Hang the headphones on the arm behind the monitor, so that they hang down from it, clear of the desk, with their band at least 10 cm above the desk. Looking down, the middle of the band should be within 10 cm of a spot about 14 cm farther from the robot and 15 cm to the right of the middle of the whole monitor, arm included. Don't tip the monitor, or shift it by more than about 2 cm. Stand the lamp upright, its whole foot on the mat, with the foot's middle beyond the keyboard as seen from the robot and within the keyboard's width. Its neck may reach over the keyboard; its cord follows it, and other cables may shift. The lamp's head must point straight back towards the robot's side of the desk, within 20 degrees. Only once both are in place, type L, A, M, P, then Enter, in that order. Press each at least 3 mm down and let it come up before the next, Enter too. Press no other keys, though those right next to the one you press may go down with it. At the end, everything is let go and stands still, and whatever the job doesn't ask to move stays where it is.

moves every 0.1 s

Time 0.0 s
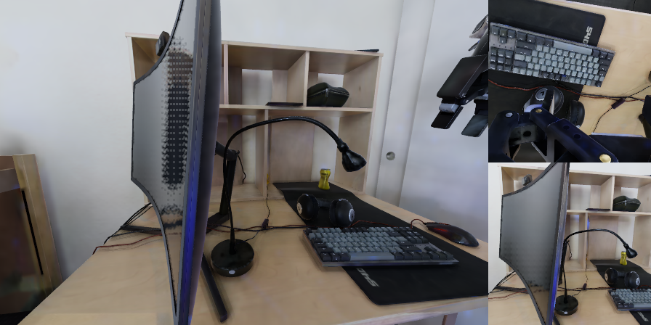C509 R591498321480596520404485475088e608420189

R499504509500496499475
R497508517500491498475
R493518539500480496478
R490525560501472495487
R489534579500464493500
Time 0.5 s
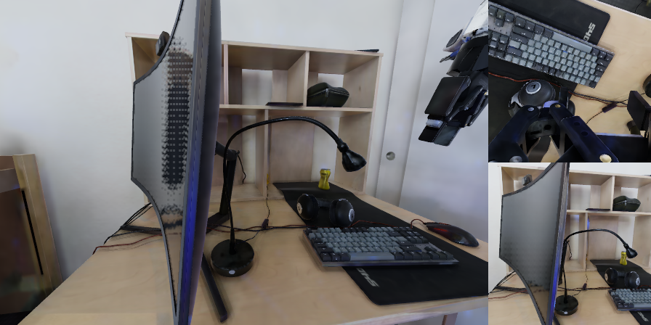C509 R588503329479596518410489457063e609416200

R489540592499460491500
R488544599499457490500
R487545603499456490500
R487545605500456490500
R488544606501456490500
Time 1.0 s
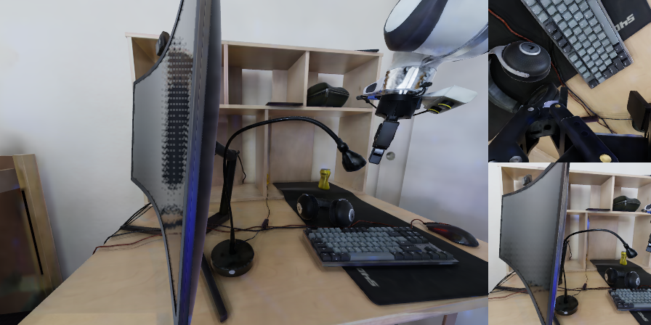C509 R583518358482598507444496417063e600409242

R488544605501455490500
R487543603501455490500
R486543601500455490500
R484542599499455491500
R484539593499458492500
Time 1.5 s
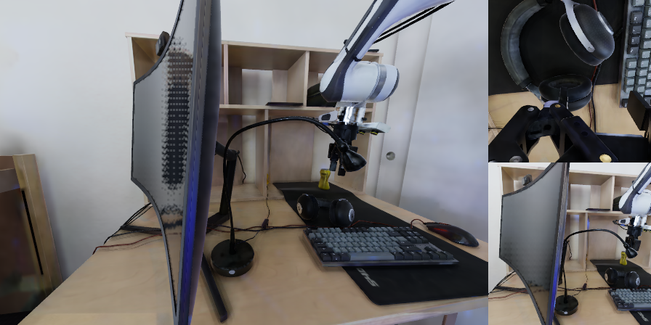C509 R579533391493600503496502400063e582423277

R486537588498461494500
R489530575499467495500
R492524565499472496500
R495516550499479497500
R496509538499484497500
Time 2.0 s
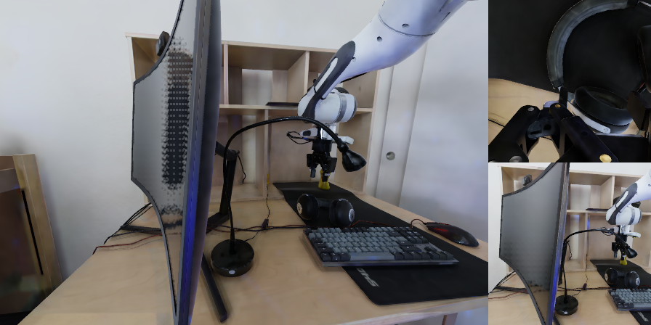C509 R575544412499600500530501405063e578443297

R498502525499490498500
R499498516500494499500
R499495509500496500500
R500495505
R500495503
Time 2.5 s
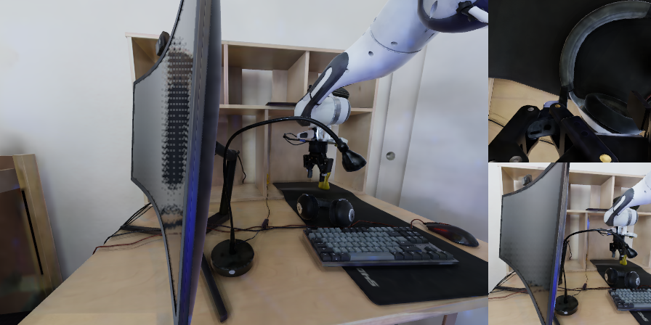C509 R574546418501600501537500407063e578449301

R500496503
R500497503
R500498502
hold
hold
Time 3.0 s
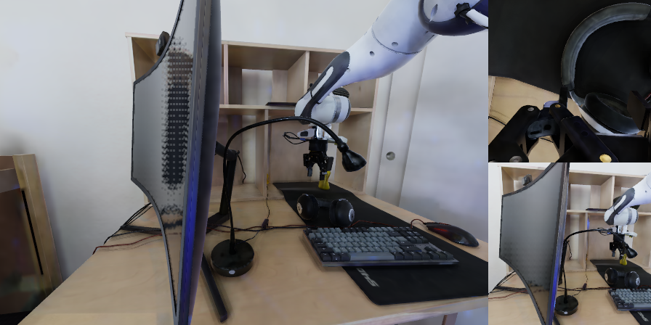C509 R575545418500600500539500408063e579450301

hold
hold
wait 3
R500508502500501500494
R499516505500502500494
R498536513500504500495
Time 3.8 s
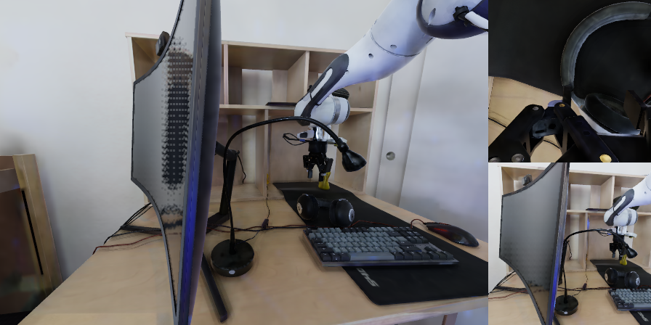C509 R574547418500600500539499408057e579452302

R497552520500506500500
R496561524501507500500
R496565526502507501500
R496559524503506501500
R495552521503505502500
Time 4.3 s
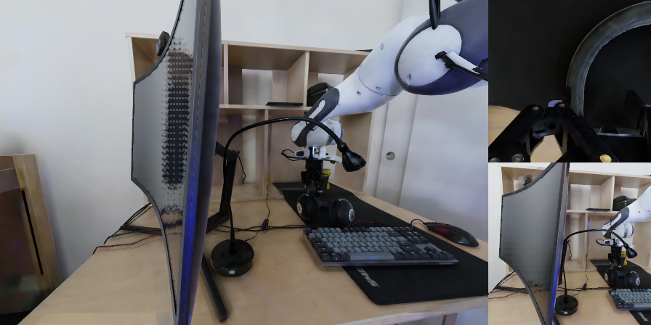C509 R575568422502600497535496406057e580467309

R495540518504504502500
R494531515504503502500
R495524512504503502500
R496521511504503502500
R495517510504503502500
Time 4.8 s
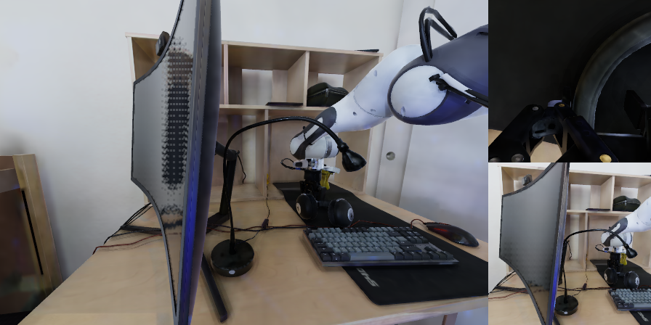C509 R575579424502600497534497406058e581477311

R495514510503503502500
R495509509503503502500
R495506509503503502500
R495503508503503502500
R495502507503503502500
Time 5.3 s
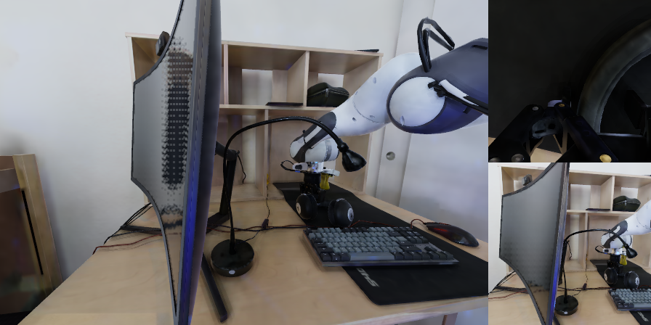C509 R575582424502600497534497406058e581480311

R495501506503503502500
R495502506503503502500
R495502505502502502500
R497502503
R498501502
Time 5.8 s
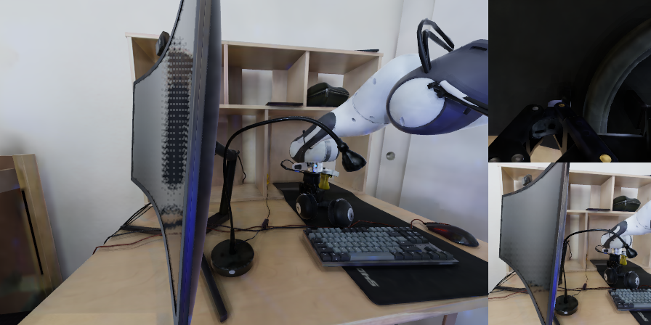C509 R573582426500600499532499405058e581480311

hold
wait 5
R496499499500498499500
R492496499500497499500
R490495499500496499500
R490494498500495499500
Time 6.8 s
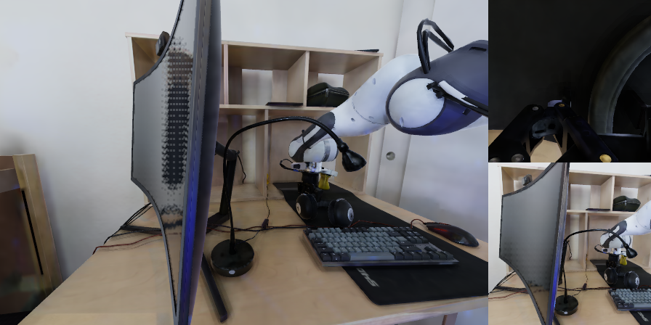C509 R572581426499600500532500405058e581481311

R493496497500495499500
R497497497500496498500
R500497497500496498500
R501497497500497498500
R501497497499497498500
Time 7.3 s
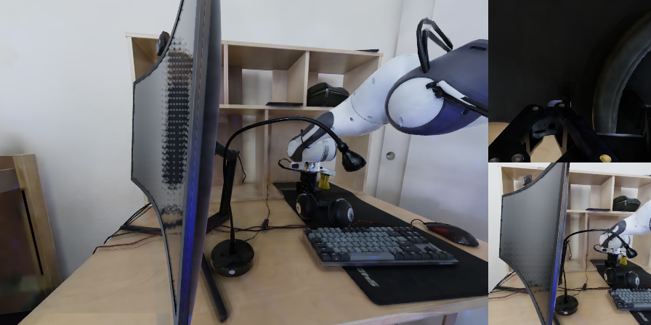C509 R570581427498600501534501406058e580481311

R501497497499497498500
R501497497499497498500
R502497497
R502497497
R502497497
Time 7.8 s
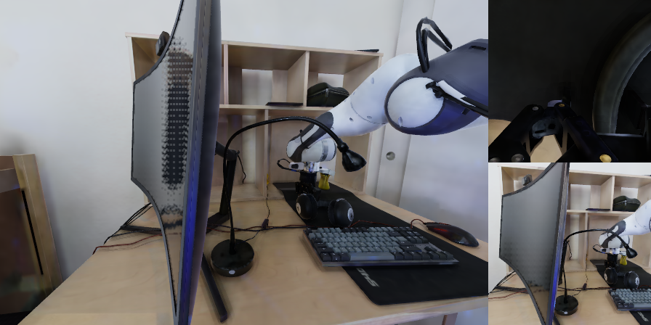C509 R569581427500600501536501407058e580481311

R502497497
R502498497
R502499496
R502500496
R502500497
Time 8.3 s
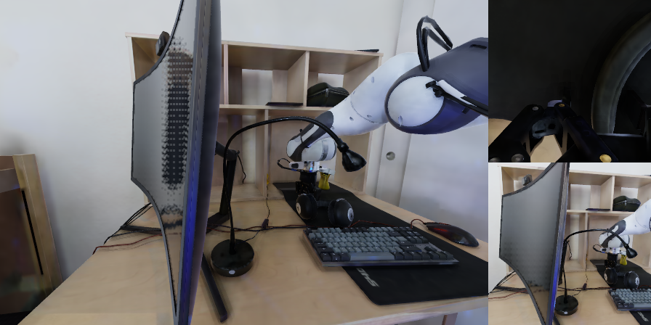C509 R570580426500600500537500407058e580480311

R501500497
hold
hold
hold
hold
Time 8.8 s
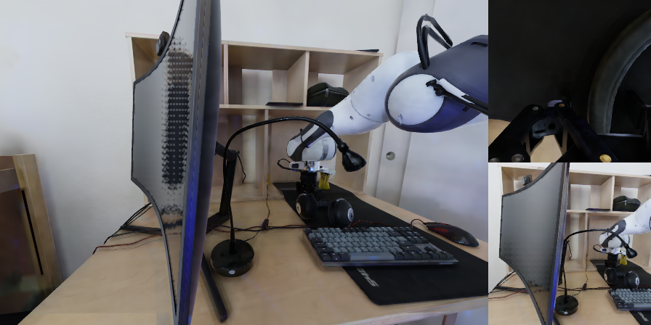C509 R570580426500600499536499407058e580479311

hold
hold
hold
R500500501501500500460
R500500501501500500460
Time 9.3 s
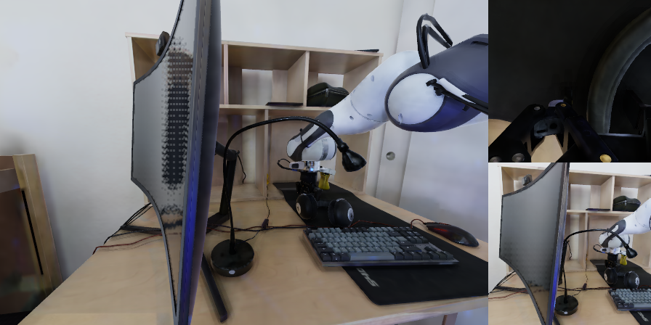C509 R570580425500600499536499407051e580479311

R500500501501500500460
R499500502501500500460
R499501503501500500463
R500501503501500500472
R500502501500500500479
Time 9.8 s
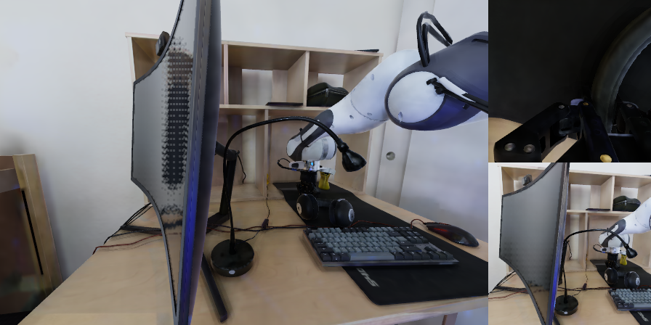C509 R570580425500600500536499407021e579479311

R500502501500500500479
R500502501500500500479
R500502501
R500502501
R500502501
R500502501
R500502501
R500502501
R500493501
R500483501
R500467501
R500451501
R497438498499503501490
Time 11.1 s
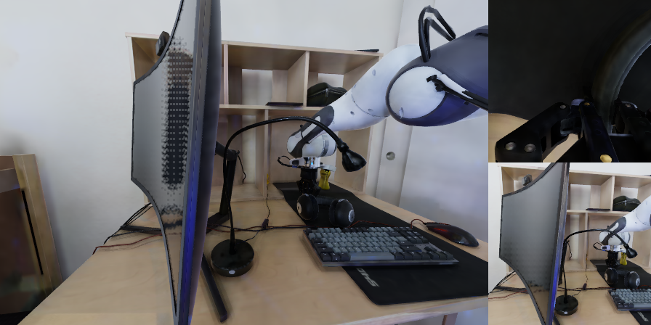C509 R570574426501600500536500407018e580476311

R494432494498505502480
R488436480493516505482
R481442466488526507482
R473452452483536511482
R466460444481542513490
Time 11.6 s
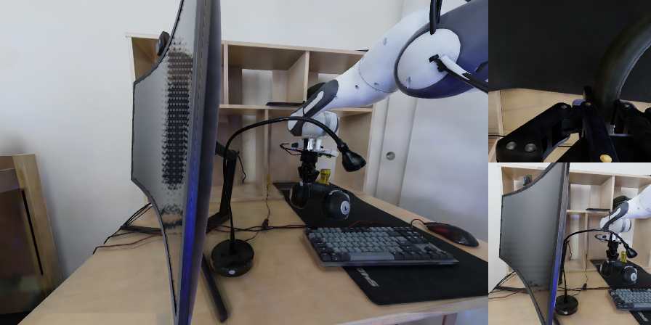C509 R567558423495600494518495402017e580467309

R461462439478546513490
R458461436475547513490
R454456435472546512490
R453451436470546512490
R451447437468545510490
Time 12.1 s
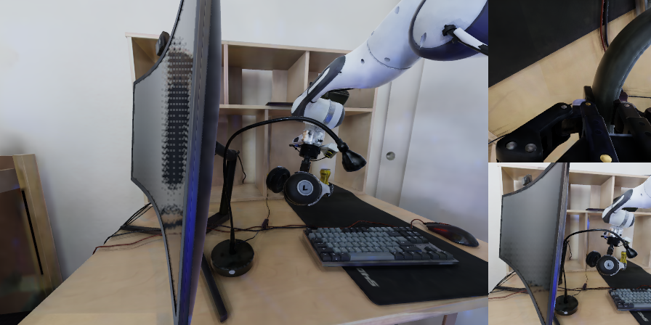C509 R552548403470592474461464416017e580456305

R451444439467544510490
R451441441464541508490
R451438443462540508490
R452435446460538507490
R452433449458536507490
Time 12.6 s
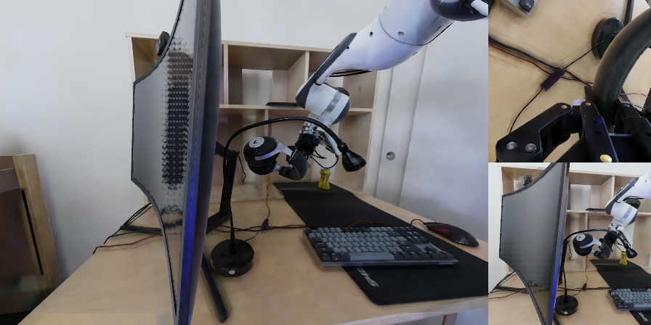C509 R535532386447574459433434467017e581447300

R455430452456533506490
R457427454454531505490
R459424458452528504490
R461422460451525504490
R464420464449521504490
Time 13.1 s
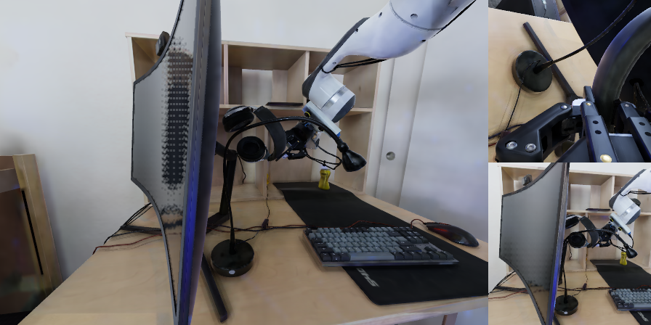C509 R519512374427546449434432533017e583442297

R467418467448518504490
R473417470447514503490
R477416472446510502490
R483419475449506502490
R488422478453503502490
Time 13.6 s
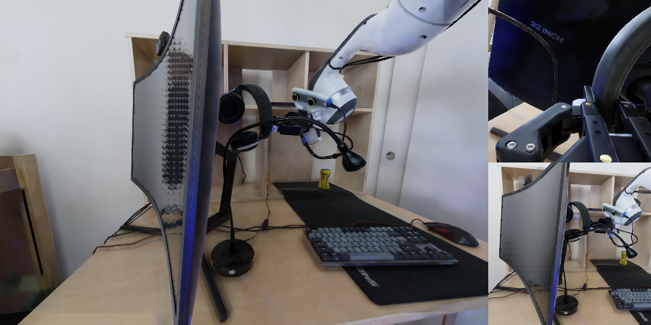C509 R508489366418511444444469577017e585440296

R493431482460500503490
R496438484466499503490
R498449486474499503490
R500458487481499503490
R501466488488499503490
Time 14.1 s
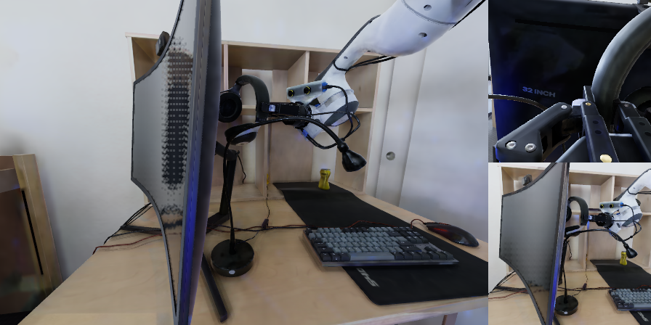C509 R506477364417491445445496583017e586439295

R502471489492499503490
R502473490495499503490
R502474491496499503490
R503475491497499503490
R503475492497499503490
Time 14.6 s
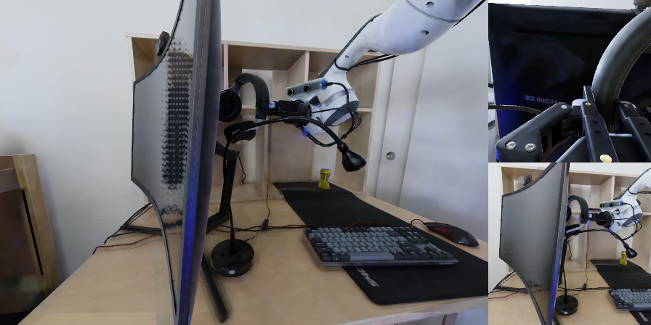C509 R506474363417489445444499583017e587438295

R503479493498499503490
R502486495
R501494497
hold
R499503500
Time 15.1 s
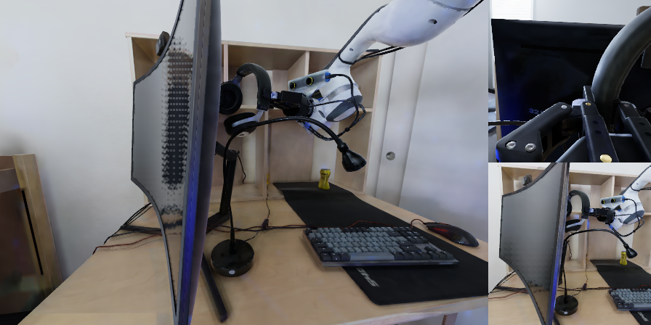C509 R507469361418486444444499583017e588436293

R499503501
R499502502
R499501502
R499501503
R500501502
R500501502
R500501502
R500501502
R500501502
R500502502
R500502502
R500502502
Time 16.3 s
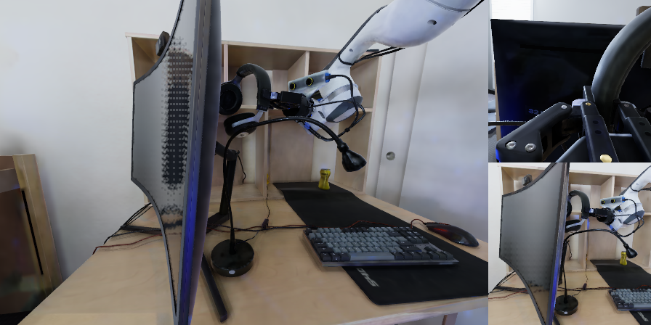C509 R507469361418486444444500583017e588436293

R500502501
hold
hold
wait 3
R494507495497501502490
R489515491494502505490
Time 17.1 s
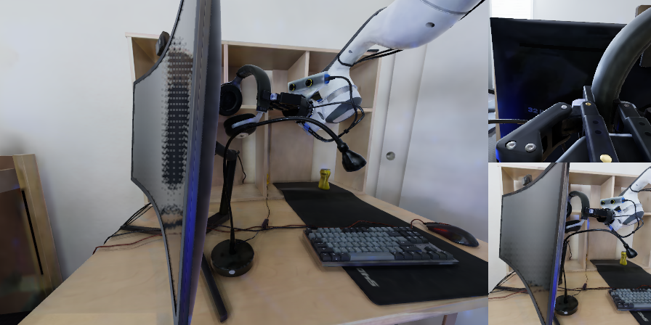C509 R506470361418485445444499583017e587437294

R479528483489503510490
R470538478485505514490
R468541482485505513490
R470540490488504510490
R475534502492504505490
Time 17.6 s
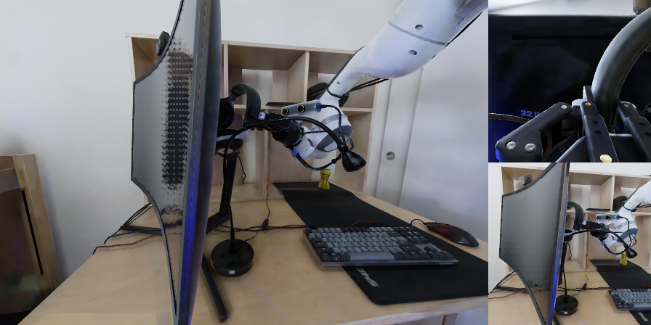C509 R498483356421465450446504584017e585442298

R478528511496503501490
R480523517
R480521521
R479517522
R479514523
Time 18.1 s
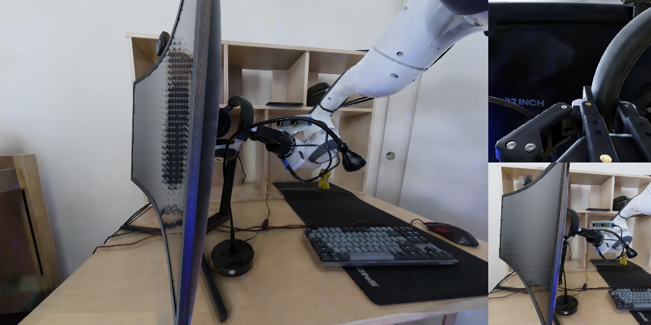C509 R493489361421462452447503585017e583450302

R483503520499501497490
R486492517498500497490
R493482508498500497490
R497476502
R500482494
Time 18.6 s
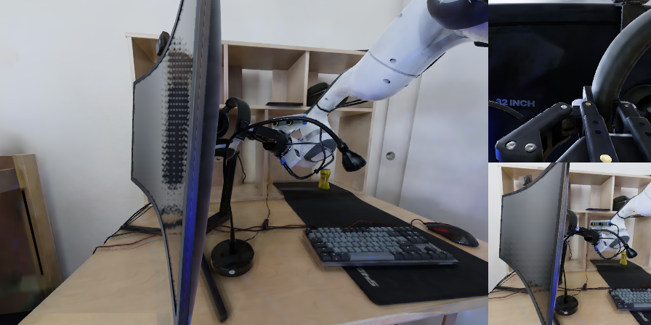C509 R492488364420463452447504584017e582452303

R503489486
R501502486
R498513487
R493520495
R488524502
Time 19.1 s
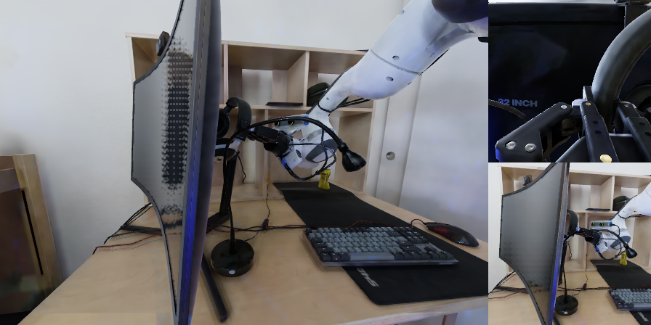C509 R492489363420463452447504585017e583451303

R484525508
R481528513
R481526513499500497490
R482524512498500496490
R484519509498500496490
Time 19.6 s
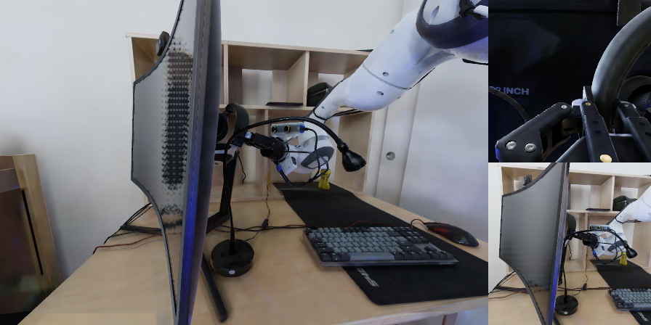C509 R490494366421462452448502585017e582458306

R486514506498500496490
R488511504498500496490
R490509502498500495490
R490507502498500495490
R491507501498500495490
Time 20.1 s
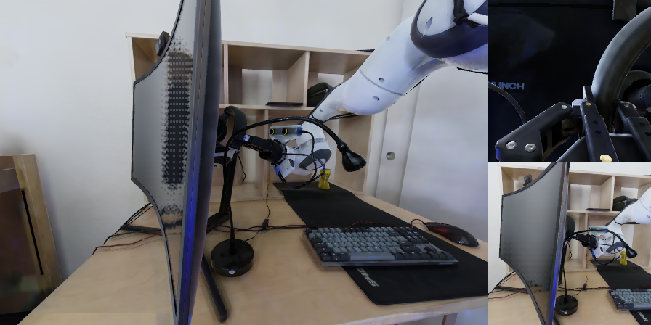C509 R489496367421462452448502585017e581460307

R492506500498500496490
R495505499498499497490
R497503498
R499503498
R500503498
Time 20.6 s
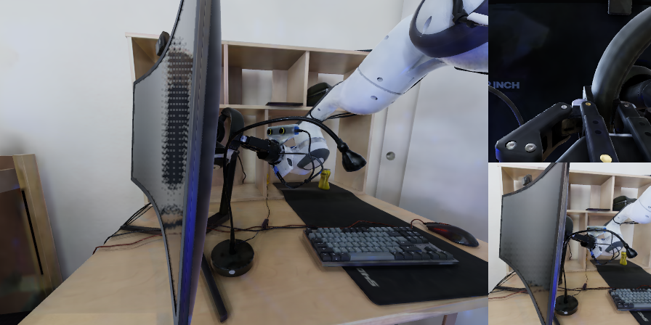C509 R486497367419464453448505585017e580460306

R501503498
R501503498
R501503498
R501502498
R501502498
R501502498
R501502498
R501501498
R501501498
R501501498
R501501498
R501501499
R499497499498498497490
R497492500496495493490
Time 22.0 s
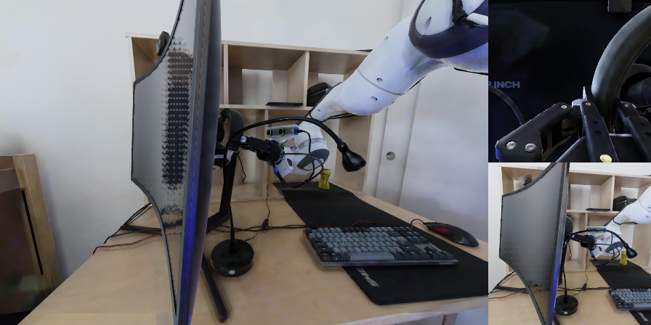C509 R486497367419464453448506585017e580460306

R494486501494492489490
R492481501493490485490
R487487505491491482490
R483495508490492480490
R481507513489495479490
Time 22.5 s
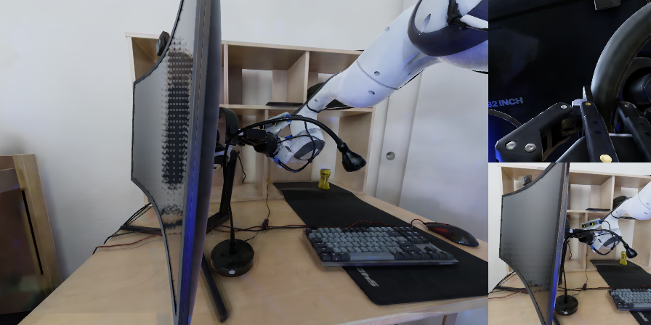C509 R483494369419474448442527577017e579460306

R480514518489497480490
R481516524489500481490
R481514529489501483490
R483509526489503487490
R484505522489505490490
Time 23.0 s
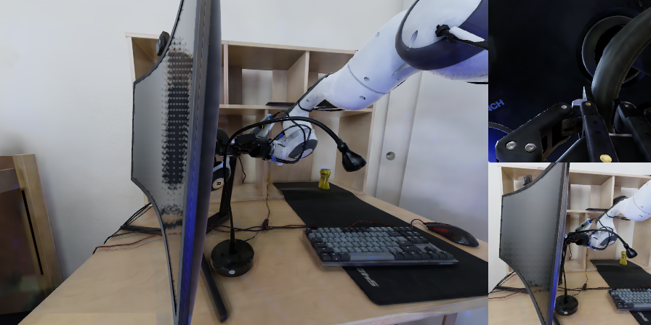C509 R477504373414487450452555568017e575463306

R486502516489507493490
R487499513489509494490
R489497512490510495490
R488500513490511495490
R488501513493510496490
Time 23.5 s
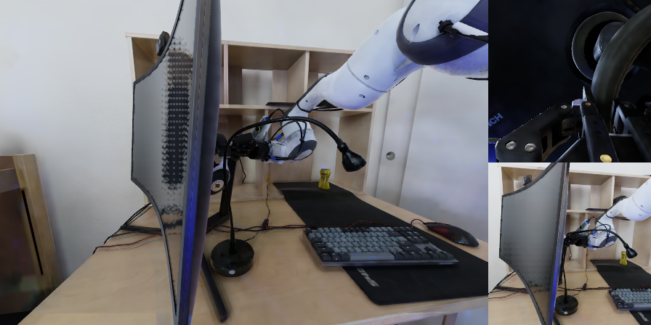C509 R475504373413486453457566562017e574462306

R489502514496509497490
R489503514497509497490
R489503514498508497490
R489503514498508498490
R489503514499508498490
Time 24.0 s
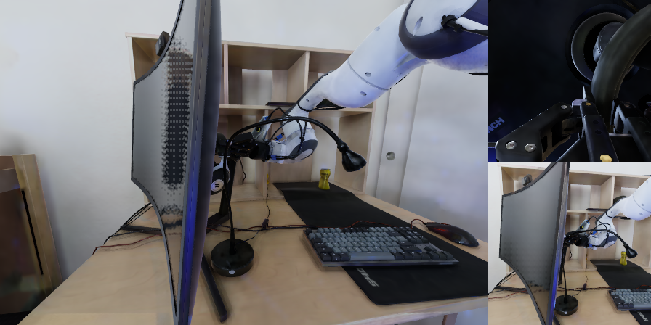C509 R475504373412486454458567561017e574461305

R489503514499508498490
R489503514499508498490
R493502510499506499490
R496501505500503499490
R499501502500502500490
R502500499500500500490
R502500499
R502500499
R502500499
R502500499
R502500499
R502500499
R502500499
R502500499
R502500499500500500524
R502500499500500500524
R502500499500500500524
R501497501500501501517
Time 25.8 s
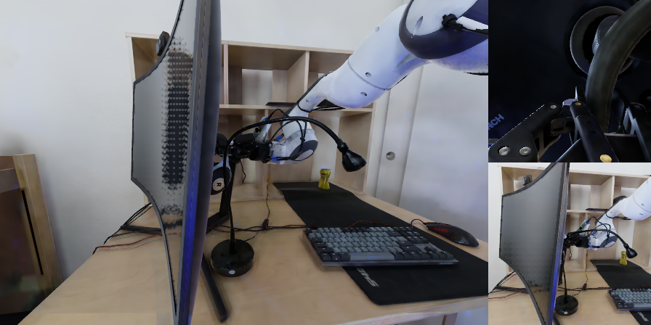C509 R475506372412487453458568560037e574461305

R501494502501501502508
R501494503
R501494503
R501494503
R501494503
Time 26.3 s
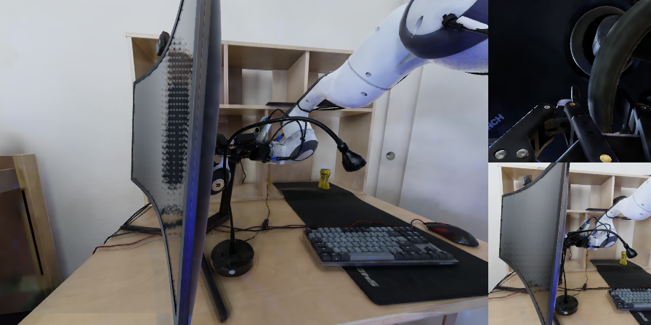C509 R475506372412487453458568560041e575461305

R501494503
R500496502
R500498501
R507501504500501501500
R515503508500503501500
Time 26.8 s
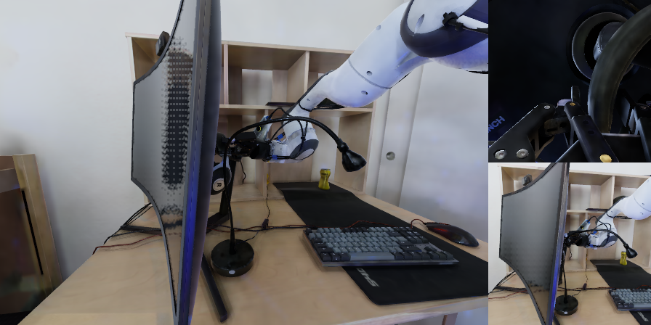C509 R476504374412487454458567561041e576460305

R530505514499505500500
R542507519499508500500
R557514516503510499500
R567519511508511497500
R556526492519504492500
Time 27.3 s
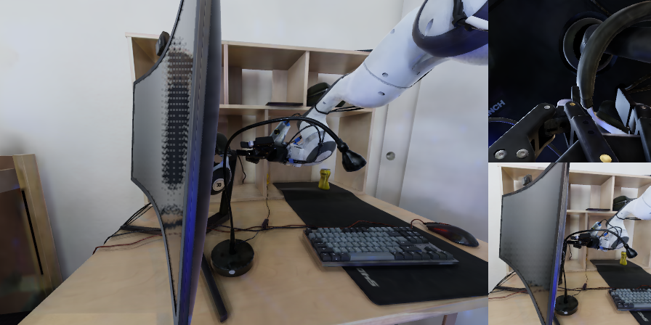C509 R493509382407489464465563569041e582457306

R540531473528498487500
R522533458534492483500
R511534453537490480500
R508537454539491479500
R510538455540491479500
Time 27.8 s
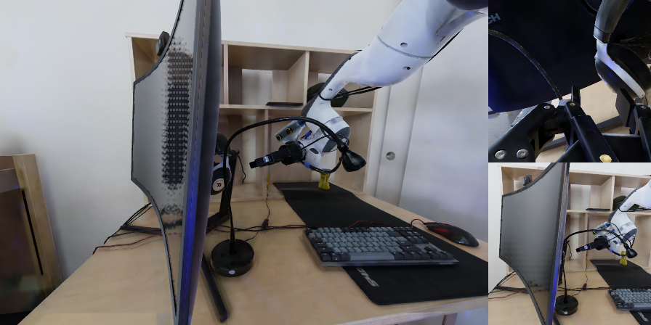C509 R502521371412521458467535588041e582445299

R514536458537492480500
R517533460534492482500
R517528465528494485500
R516524469524495487500
R514519476518496489500
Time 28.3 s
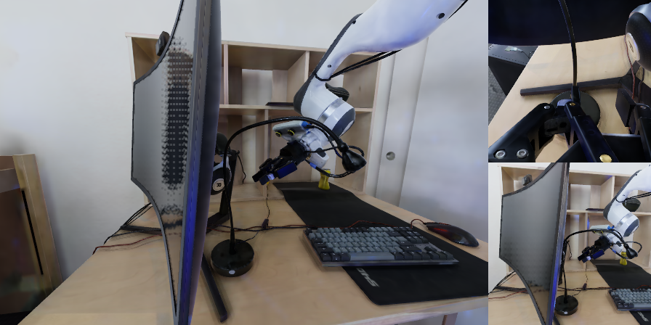C509 R505531360421550464463507592041e578431287

R513514481514497491500
R510509488509498494500
R509507493506499495500
R507506496503500496500
R506506498503500496500
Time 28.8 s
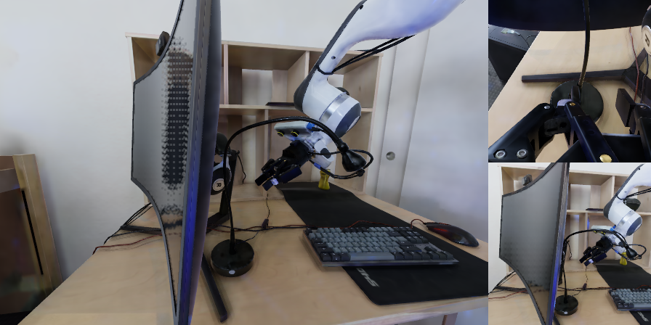C509 R507533357423555467461501592041e578427282

R505505498502500496500
R504504498502500496500
R503503498502499497500
R502501498
R501501499
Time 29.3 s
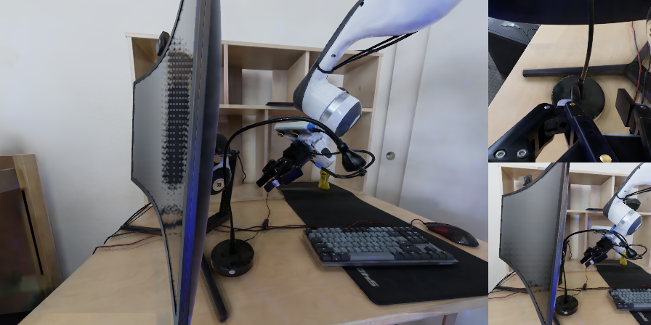C509 R508534357425558468461500592041e578426281

hold
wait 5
R491505497499500502500
R484511494498500503500
R466522487497500507500
R450532483496501511500
